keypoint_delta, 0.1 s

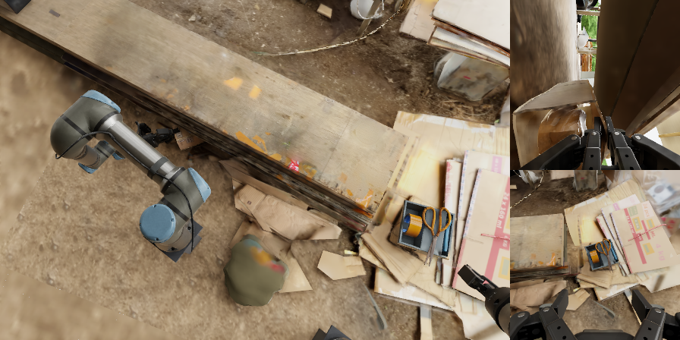R 550 828 -6, 27 87 40, 82 1 -58, 88. L -374 1431 666, 93 -12 34, -11 -99 -3, 10. Camera 1545, 0 95 31, 100 0 0

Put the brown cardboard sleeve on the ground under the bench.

L509502507498505508496496509
